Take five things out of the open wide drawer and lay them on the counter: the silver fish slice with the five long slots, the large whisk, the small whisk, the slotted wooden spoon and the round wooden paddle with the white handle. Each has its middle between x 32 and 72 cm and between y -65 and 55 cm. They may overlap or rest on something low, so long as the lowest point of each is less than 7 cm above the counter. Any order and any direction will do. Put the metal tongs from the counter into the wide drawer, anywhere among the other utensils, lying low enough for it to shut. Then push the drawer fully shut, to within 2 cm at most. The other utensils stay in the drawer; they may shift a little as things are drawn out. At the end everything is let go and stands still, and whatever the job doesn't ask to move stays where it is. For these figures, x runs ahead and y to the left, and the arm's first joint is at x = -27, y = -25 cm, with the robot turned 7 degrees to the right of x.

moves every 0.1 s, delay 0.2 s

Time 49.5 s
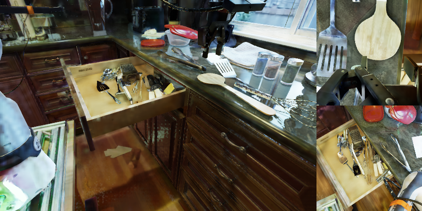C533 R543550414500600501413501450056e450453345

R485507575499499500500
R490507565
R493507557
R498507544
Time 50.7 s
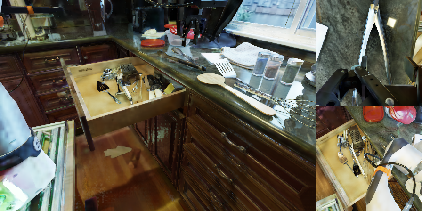C533 R531550446500600500415500448056e453461358

R505506509
R504504506
R503502503
R502499500
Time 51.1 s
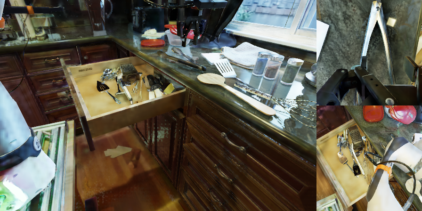C533 R532551448500600500415500448056e454463359

R501498498
R500498498
R499499498
R498499498
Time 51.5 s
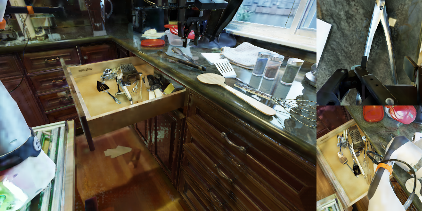C533 R533551449500600500415500448056e455464360

R498499498
R498499498
R498499498
R498499498
R498499498
R498499498
R498499498
R498499498
R498500498
R499500499
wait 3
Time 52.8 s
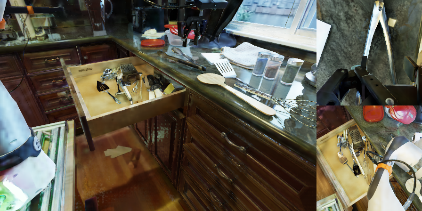C533 R532551448500600500415500448056e455463360

hold
R501506501500500500528
R501512501500500500528
R502522502500500500525
R504530504501500499515
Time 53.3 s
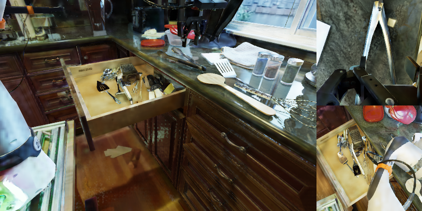C533 R532552448500600499415499448068e455463359

R506537506502500499507
R507541508
R507540508
R507537508
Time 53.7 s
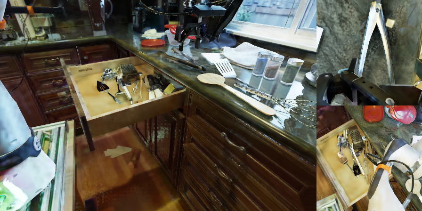C533 R531560447499600499415498448084e456464360

R507529508
R507523508
R508516508
R508511508
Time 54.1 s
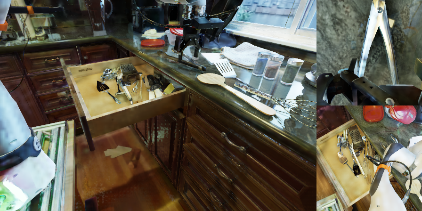C533 R531569447498600499414498448084e457466361

R508508508
R507507508
R507507508
R506506507
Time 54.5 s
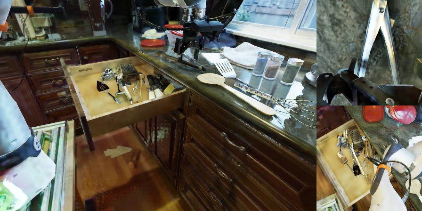C533 R532570447499600499414498448084e458467361

R505504505
R504502504
R503499503
R502498503
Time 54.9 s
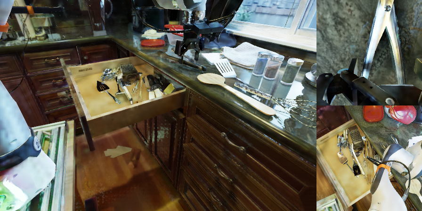C533 R533572448500600500415500448084e458468362

R501498502
hold
hold
R498501499
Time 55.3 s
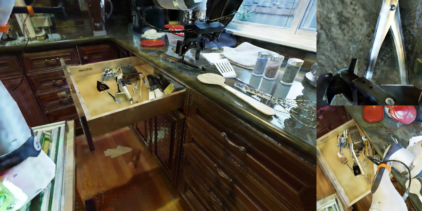C533 R534571449500600501415501448084e459469362

R498500498
R498500498
R498500499
R498499499
R498500499
R498500498
R499499499
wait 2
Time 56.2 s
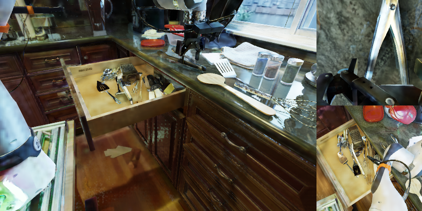C533 R533572449500600500415500448084e459469362

R500499500500500500460
R500499500500500500460
R500499499500500500460
R500499499500500500460
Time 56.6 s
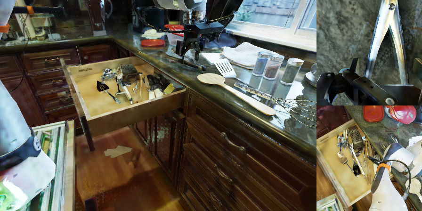C533 R533572449500600500415500448071e459469362

R500499499500500500460
R499500499500500500460
R499501498499500500460
R499501498499500500468
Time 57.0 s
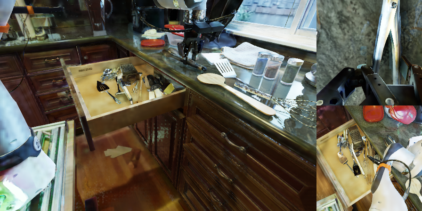C533 R533571449500600500415500448033e459469362

R499501498499500500473
R499501498500500500473
R499496498500500500473
R499491498
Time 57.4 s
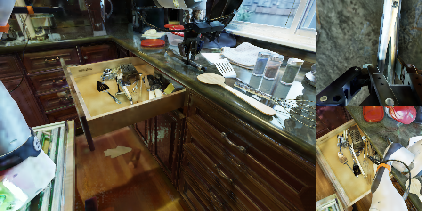C533 R533571449500600500415500448027e459469362

R498479498
R497467498
R490455497501498499490
R482448495501497499490
R476453493501496500490
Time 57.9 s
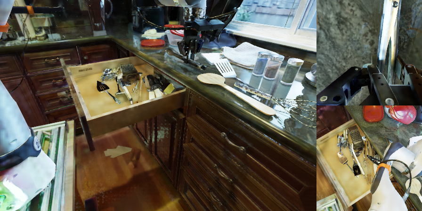C533 R532567448500600499415499448027e457467361

R472462490501495500490
R476475490502496500490
R482484492502497500490
R489491494502497500490
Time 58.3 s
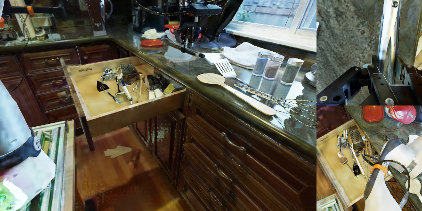C533 R527555447501600498416499446027e453461359

R494494496503498500490
R496494498503498500490
R498494500503498500490
R499493501503498500490
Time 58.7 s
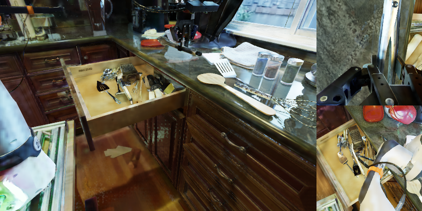C533 R524554445500600497416499445027e450459357

R500493501503498500490
R500495502503499500490
R499498502503499501490
R499500502
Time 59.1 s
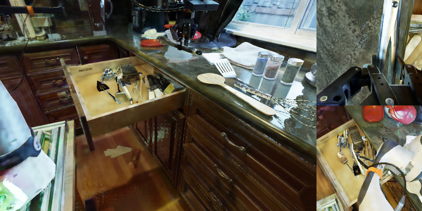C533 R524552445501600498417500444027e450458356

R499502502
R500502502
R500501502
hold
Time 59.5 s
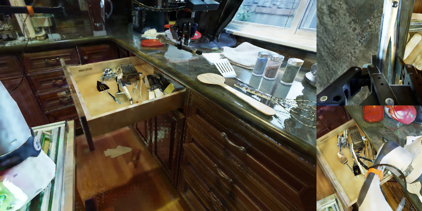C533 R524552445500600500418500443027e449457355

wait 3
R495501499
R488501497
R475501492
R463501486
R447500478499500499490
R436499472499500499490
